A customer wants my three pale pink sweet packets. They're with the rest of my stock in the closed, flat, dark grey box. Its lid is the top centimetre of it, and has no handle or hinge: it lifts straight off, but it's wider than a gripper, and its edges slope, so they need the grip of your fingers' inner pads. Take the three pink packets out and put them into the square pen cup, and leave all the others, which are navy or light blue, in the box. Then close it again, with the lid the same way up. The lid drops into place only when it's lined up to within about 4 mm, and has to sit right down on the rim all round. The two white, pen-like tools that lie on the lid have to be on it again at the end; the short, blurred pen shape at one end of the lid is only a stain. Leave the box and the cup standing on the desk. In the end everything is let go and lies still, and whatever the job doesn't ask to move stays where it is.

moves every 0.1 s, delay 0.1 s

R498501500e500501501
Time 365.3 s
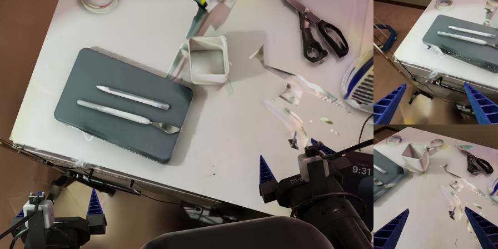C579 R549723281473557578595501532104e586661168 L443727262499559580600497504104e448662144

R492503501498500503500e500506505
R482507503496501507500e501512510
R474509505494501509500e501517516
R465510504493500510500e501521521
R459510505491501511500e500524525
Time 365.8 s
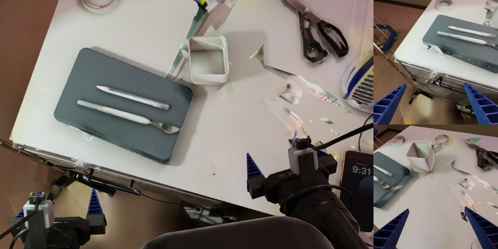C579 R540725282468559574594513530104e586666173 L443727262499559580600497504104e448662144

R454512504490500511500e499526531
R451510503489500511500e498526535
R450509501488500510500e497525539
R450507501488500508500e495524544
R453506499488501505500e493522547
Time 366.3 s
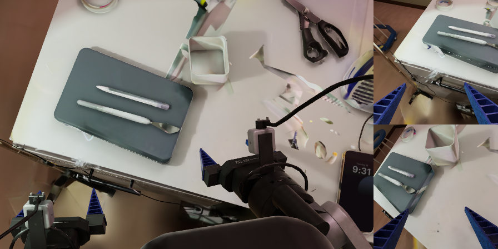C579 R517731283457566562590538522104e585679190 L443727262499559580600497504104e448662144

R457504499489501503500e492518549
R463503499491502501500e490515550
R471502501493503498500e489510551
R477501502494504496500e487507551
R484499506497505494500e486503550
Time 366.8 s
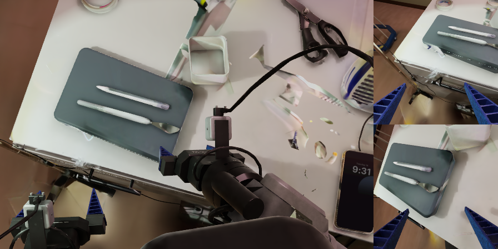C579 R497733283461577550590542506104e580687218 L443727262499559580600497504104e448662144

R489497509499506494500e486499546
R494495511501507494500e486496543
R499494514503508493500e486494538
R501493515505507494500e487493533
R502491514505506495500e489493528
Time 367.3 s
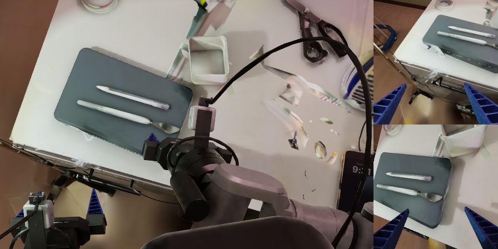C579 R495731288475580555594533494104e574686237 L443727262499559580600497504104e448662144

R504492512505506496500e491493522
R503494510504505497500e493494516
R501497505502502498500e496497509
R500498502e498499504
hold
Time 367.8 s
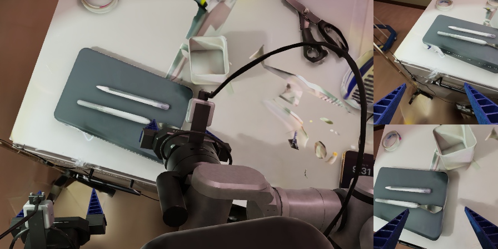C579 R497728293484577562595529488104e571683247 L443727262499559580600497504104e448662145

hold
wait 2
R500501500500500500460 L501500506497502500460
R500501500500500500460 L501500512494503500460
R500500500500500500460 L501497525489506500460
R500500500500500500460 L502497534485509500472e454544556
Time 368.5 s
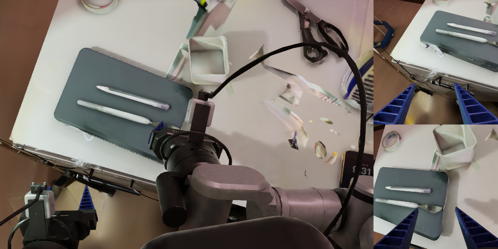C579 R497728293484577562595529488064e571683247 L444729265502566575600497501064e444667151

R500500500500500500469 L500494547484511501485e445546585
R500500500500500500486 L500497552481512501495
L498497558481512501500
L496499560480512501500
L494502562480512501500
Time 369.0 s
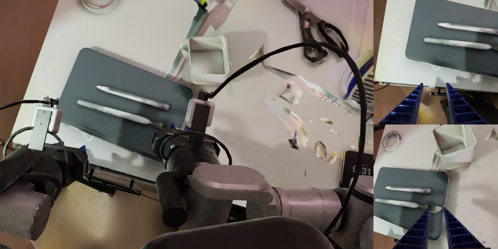C579 R497728293484577562595529488027e571683247 L445729287515589544598493481043e424683197

L494504563480511501500
L494506556481509500500e503455594
L495506550483508500500e514446585
L492505537488506501500
L496503526491504500500e525458549
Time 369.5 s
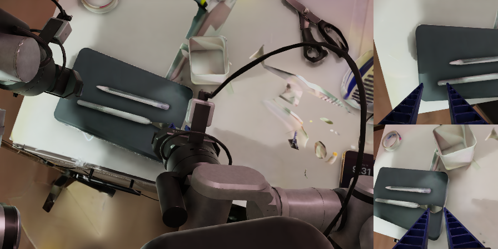C579 R497728293484577562595529488027e571683247 L443732315520597511593485466043e423667245

L498502511495501500500
L499500502
hold
hold
hold
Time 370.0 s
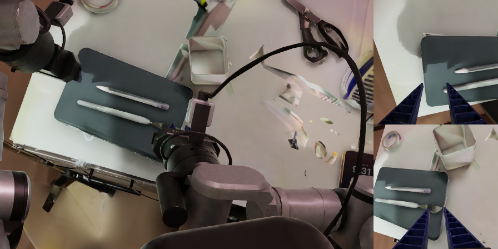C579 R497728293484577562595529488027e571683247 L442733320520598504592483465043e429657255

hold
Le490490501
Le485486502
L494502499500500503500
L496501500
L495499502
L497499502
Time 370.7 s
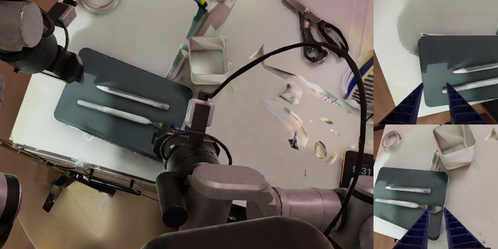C579 R497728293484577562595529488027e571683247 L443733320520598504592483464043e426655256

L498499502
hold
hold
hold
hold
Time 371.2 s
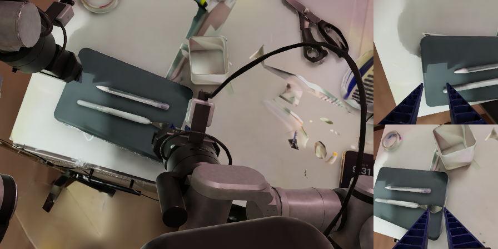C579 R497728293484577562595529488027e571683247 L442733320519598504592483465043e425654256

R500506502 L499506499
R499511504 L497513498
R500519507 L496519495
R501523508 L496521495
R502521507 L498518496
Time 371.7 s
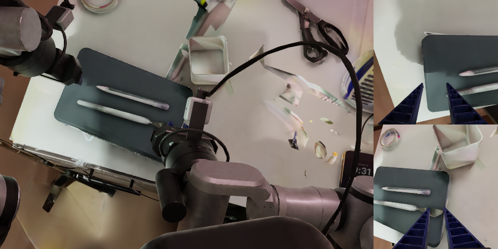C579 R496733295484577562595529489027e571683247 L441738320520598505592483465043e426655255

R501518505 L499514497
R501514503 L500508498
R501512500 L500503499
R500507500 L499503498e504498503
R500503499 L499503498
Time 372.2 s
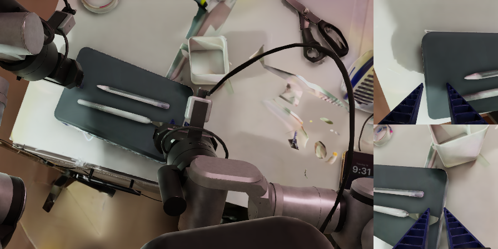C579 R496741297484577562595529488027e571683246 L441742320520598505592483466043e428656256

L499503497
L499503497
L500503497
L499503497
L499503497
L499503497
L499503497
L499503497
L499503497
L499503497
L499503497
R497501501 L502502497
R494500502 L504502497498500500500
R493499502500499501500 L507502497498501499500e505499503
R492497502501499502500 L509501496
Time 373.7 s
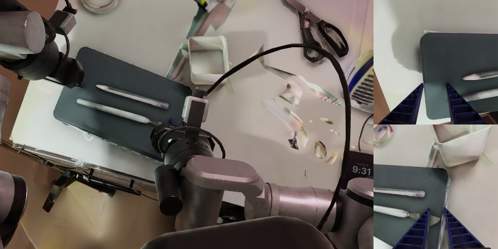C579 R495741297485577562595529488027e570684246 L441742320519598505592483466042e428656256

R490496502501498503500 L511501496499501497500
R488495502501498503500 L513501496498501496500
R489489502501498503500 L513495496498500497500
R490482501501498503500e499495511 L513488496499501497500
R489476502501498503500e499494513 L512483498500502497500
